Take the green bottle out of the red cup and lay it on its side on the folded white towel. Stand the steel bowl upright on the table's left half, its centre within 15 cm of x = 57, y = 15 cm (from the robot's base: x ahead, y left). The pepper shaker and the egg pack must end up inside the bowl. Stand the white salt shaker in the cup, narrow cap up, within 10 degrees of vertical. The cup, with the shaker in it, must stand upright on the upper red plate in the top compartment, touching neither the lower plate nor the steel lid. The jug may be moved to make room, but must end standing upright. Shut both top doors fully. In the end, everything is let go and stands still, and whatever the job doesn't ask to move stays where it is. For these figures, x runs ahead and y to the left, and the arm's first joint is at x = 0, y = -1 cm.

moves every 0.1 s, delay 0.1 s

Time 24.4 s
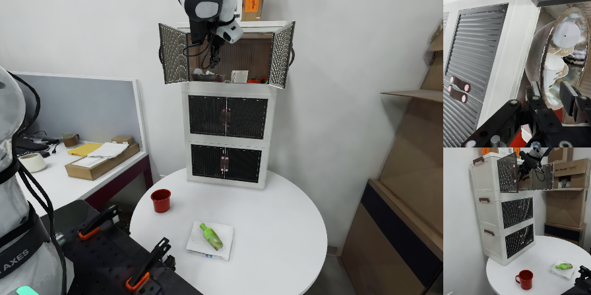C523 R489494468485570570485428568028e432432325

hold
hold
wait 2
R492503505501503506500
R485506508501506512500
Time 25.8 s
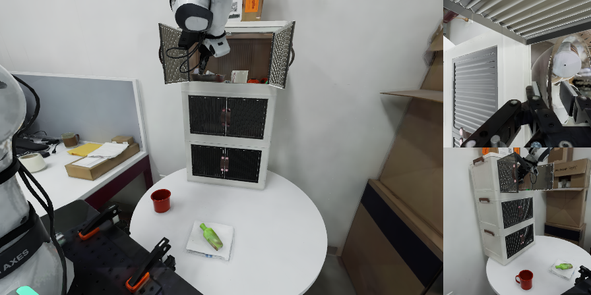C523 R475501473474565571513429569028e431433328

R503507524502504501500
R503506524502504501500
R504504522502504501500
R504504522503504501500
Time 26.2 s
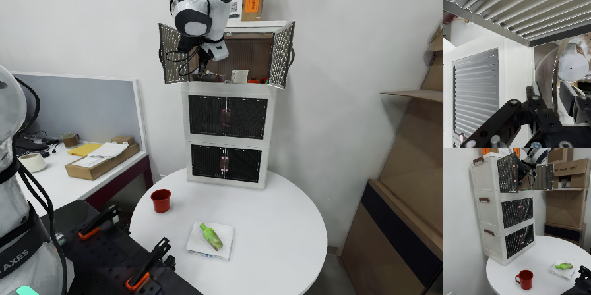C523 R474503475474565571514430570028e431435330

R504504522503504500500
R503505523503504500500
R503506523503503500500
R503504521503503500500
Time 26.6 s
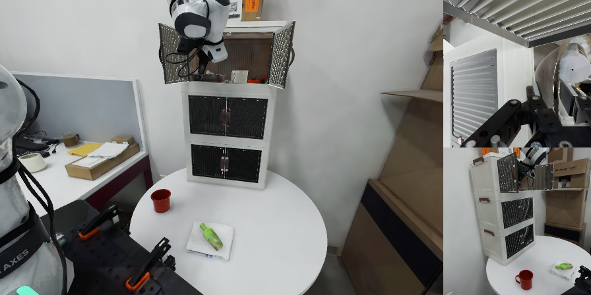C523 R474504477474565571515430570028e432435332

R505503519503503500500
R505501517503503500500
R505500515503503500500
R505500515503503500500
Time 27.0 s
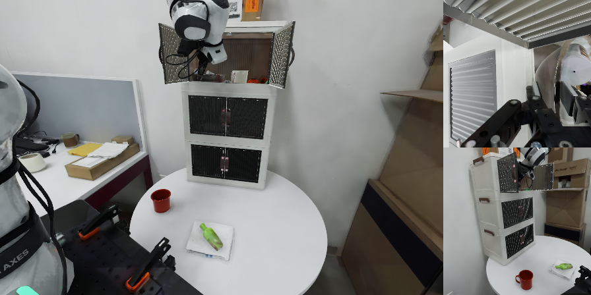C523 R474505478474565571515430570028e432436333

R505500515503503500500
R504501513502502500500
R503501509
R502501505
